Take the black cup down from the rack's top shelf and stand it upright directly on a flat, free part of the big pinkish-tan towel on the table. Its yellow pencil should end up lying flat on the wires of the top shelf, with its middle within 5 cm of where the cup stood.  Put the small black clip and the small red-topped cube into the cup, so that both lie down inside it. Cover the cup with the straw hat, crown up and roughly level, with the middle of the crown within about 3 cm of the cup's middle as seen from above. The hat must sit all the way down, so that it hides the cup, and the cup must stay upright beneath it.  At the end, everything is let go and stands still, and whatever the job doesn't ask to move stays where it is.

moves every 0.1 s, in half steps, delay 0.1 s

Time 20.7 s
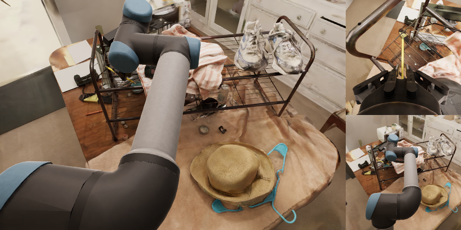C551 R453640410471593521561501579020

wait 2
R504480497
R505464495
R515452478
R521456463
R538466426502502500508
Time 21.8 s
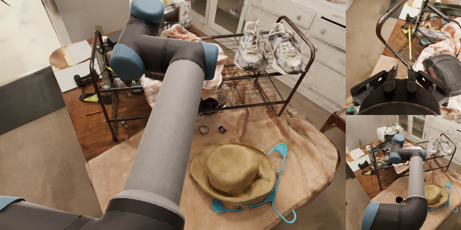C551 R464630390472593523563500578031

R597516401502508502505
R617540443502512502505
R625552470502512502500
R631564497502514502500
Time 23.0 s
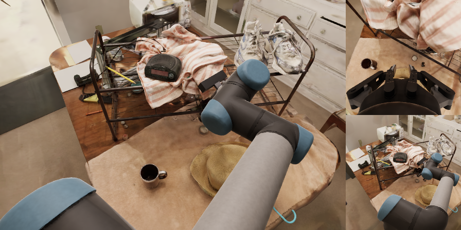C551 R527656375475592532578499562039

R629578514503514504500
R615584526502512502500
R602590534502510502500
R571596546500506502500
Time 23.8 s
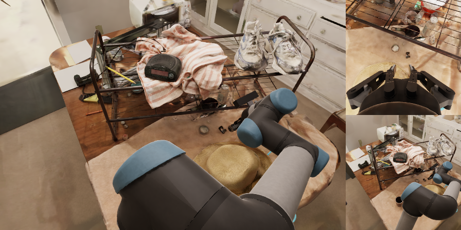C551 R561688388478591536585500552039

R506596568
R504578554
R500560542
R499532522
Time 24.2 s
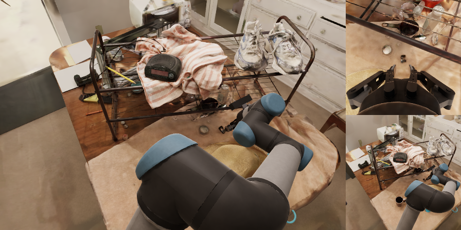C551 R562702397478591536585500552039

R500518512
R499506504
R498506502
R498506502
R500506502
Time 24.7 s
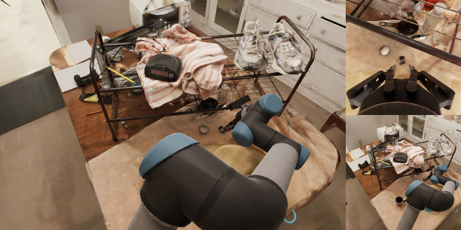C551 R562706400478591536585500552039

R500504502
hold
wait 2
R493514507
R486528516500502500500
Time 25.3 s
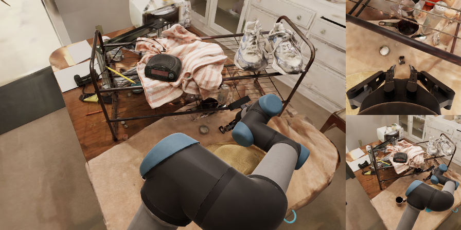C551 R562707400478591536585500552039

R483536519
R486532518
R492526513
R494524511
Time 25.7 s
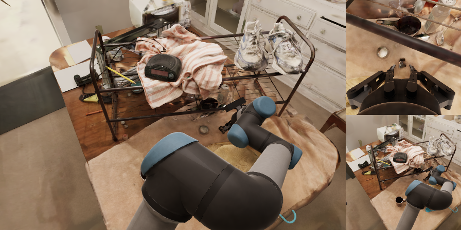C551 R559712403478591536586500551039

R493522509
R493522509
R496520511
R497520510
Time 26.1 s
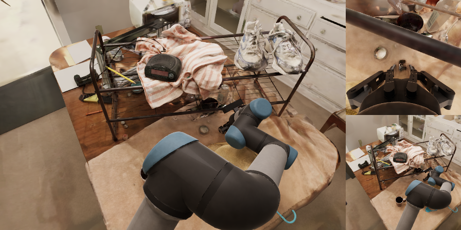C551 R558716405478591536586500551039

R499512506
R498506502
R500500500500502500460
R500500500500502500460
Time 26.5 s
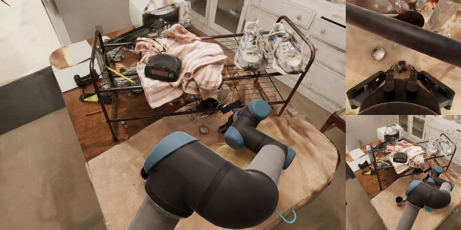C551 R558718406478591536586500551039

R500500500500502500461
R498500500500500500475
R498500498500500500477
R498500498500500500477
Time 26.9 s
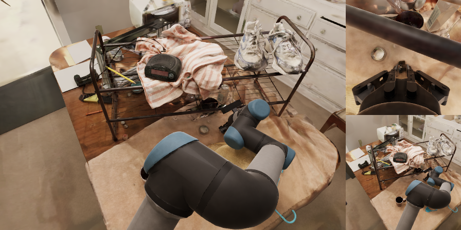C551 R558718406478591536586500551023

R500500500500500500477
hold
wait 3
R503482492
R508464483
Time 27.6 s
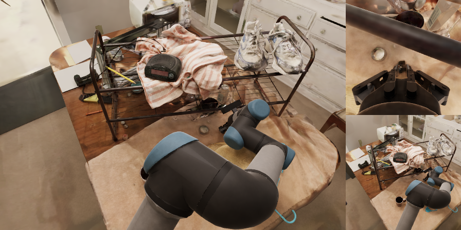C551 R557718406478591536586500551023

R506444471
R503436463
R472432445500498498490
R446430431498494498490
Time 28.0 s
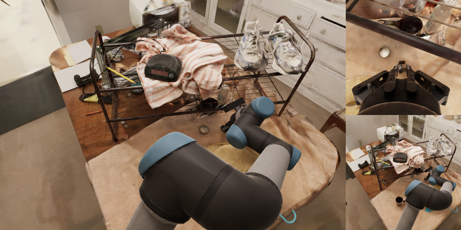C551 R558711402478591536586501551023

R417430415495492497490
R410428412495492497490
R400434407495492495490
R396436410497492494490
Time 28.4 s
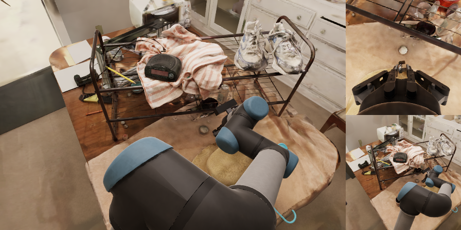C551 R543698385478592532584501555023

R388448411495490495490
R385454416495490495490
R381464418495490495490
R377468419495490495490
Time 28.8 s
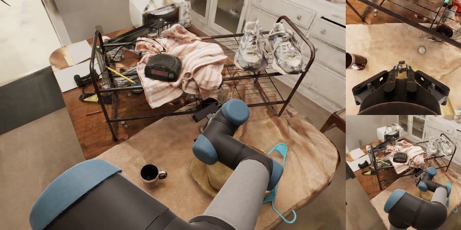C551 R523690370479594528580500559023

R377470419495490495490
R375470419493490495490
R375472419493490495490
R375472419493490495490
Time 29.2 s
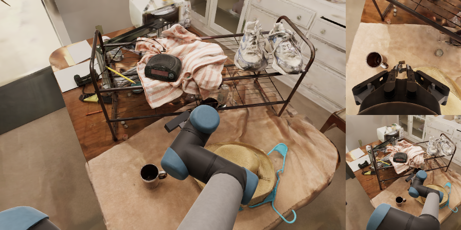C551 R503685357480595524577500564023

R388488427495490495490
R401504434497494496490
R430522452
R450526463
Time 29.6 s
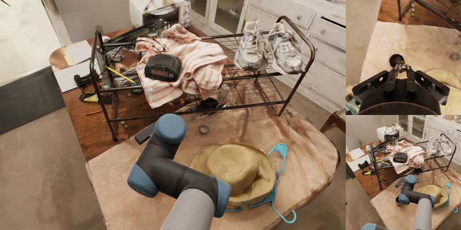C551 R481684342482597519573500568023

R479518483
R491506493
hold
hold
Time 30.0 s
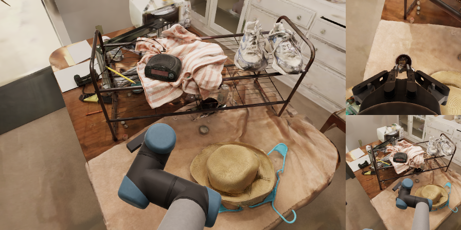C551 R477687339482597519573500568023

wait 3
R496512511
R489528520
R487546522
R488552518
R493548509
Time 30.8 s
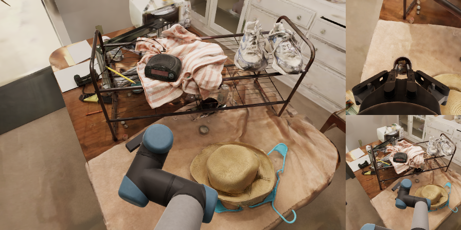C551 R475691342482597519573500568023

R496542503
R500534498
R500532498
R500520498
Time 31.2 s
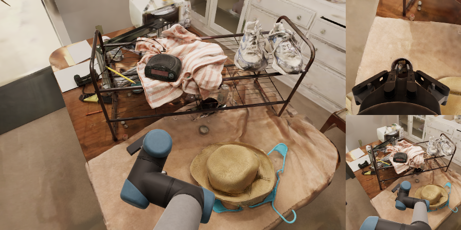C551 R474698343482596520573499568023

R500512498
R499506496498500500514
R499506496498500500507
R500504498498500500507
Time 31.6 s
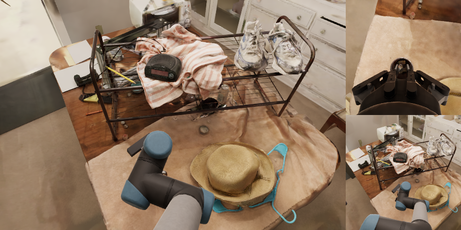C551 R475700343482597519573500568023

hold
hold
hold
hold
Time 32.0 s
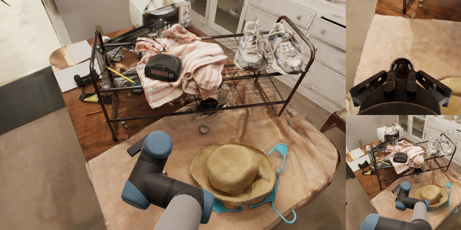C551 R474700342482597519573500568030

R498482500
R496464503
R493438505500498502500
R491426509503498504500
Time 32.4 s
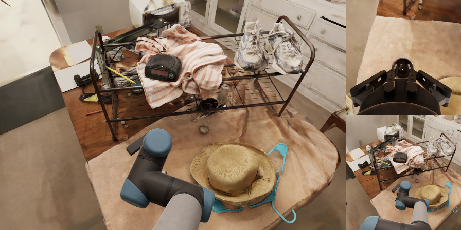C551 R474697342482597518573501568030

R482454531512494512500
R475492550521490521500
R465536580531484530500
R459554593533482534500
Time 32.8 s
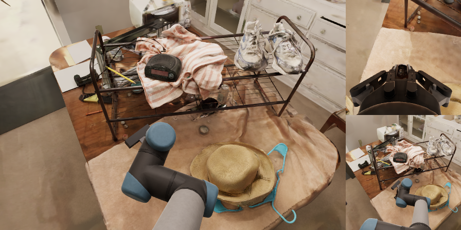C551 R470691349472593525570502572030

R455566606533480534500
R455564610531480532500
R458562613529478532500
R456564614529478532500
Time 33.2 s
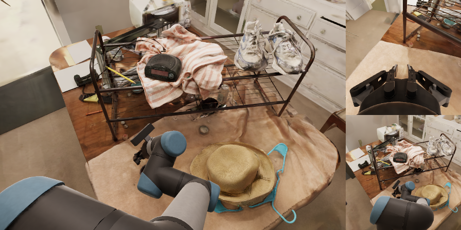C551 R463701364453581536561500579030

R458544603520484523500
R459526595510490513500
R469498567498496498500
R478490546493500493500
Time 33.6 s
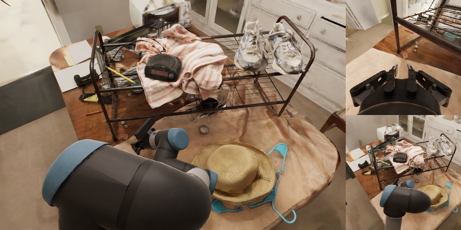C551 R455710385437567539553499585030

R491486520493502493500
R496490511
R499494504
R500494502
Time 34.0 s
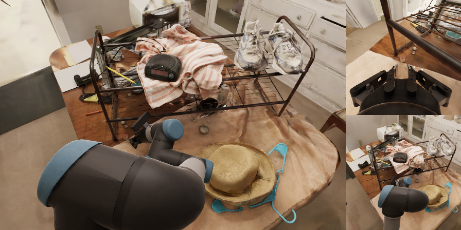C551 R453709389440571537553501585030

R500494502
R500494502
hold
hold
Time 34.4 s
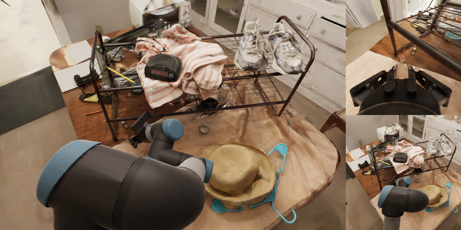C551 R453709389440571537553500585030

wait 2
R485510508
R470522516
R461530522
R465532521
R472528516
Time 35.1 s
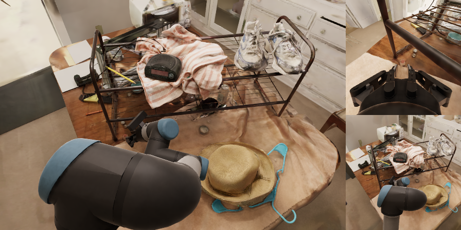C551 R448711392440570538553500585030

R478526513
R481522511
R481522511
R481522511
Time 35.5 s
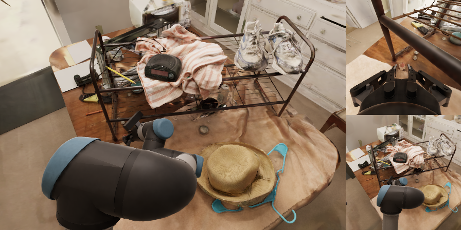C551 R444715394440570538553500585030

R481522509
R489518506
R496512501
R500508500500500498470
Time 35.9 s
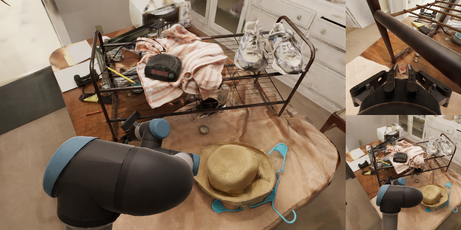C551 R441716396440570538553500585030

R500508500498500498470
R500508500498500500471
R500508498498500500481
R500508498500500500480
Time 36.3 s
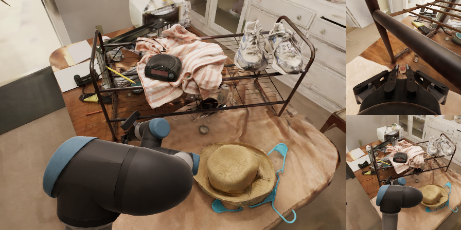C551 R441717396440571537553500585020

R502508498500500498480
R502508498
R501508496
R501508496
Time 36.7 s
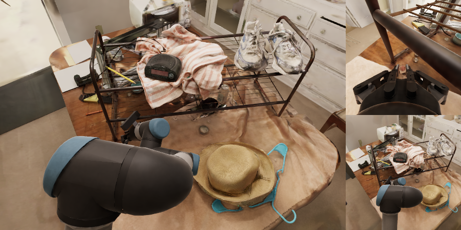C551 R441717396440571538553499585020

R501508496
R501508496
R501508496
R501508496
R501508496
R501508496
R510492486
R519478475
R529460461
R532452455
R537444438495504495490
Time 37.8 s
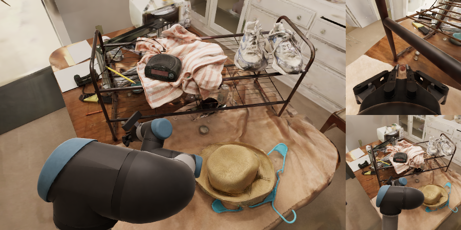C551 R444712392440571537553500585018

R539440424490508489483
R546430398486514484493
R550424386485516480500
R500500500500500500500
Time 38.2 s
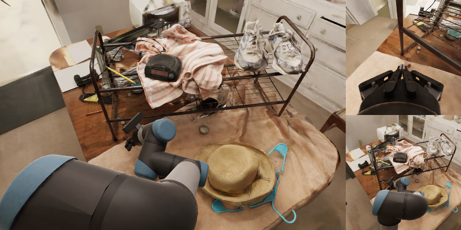C551 R452701377448577536557501582001

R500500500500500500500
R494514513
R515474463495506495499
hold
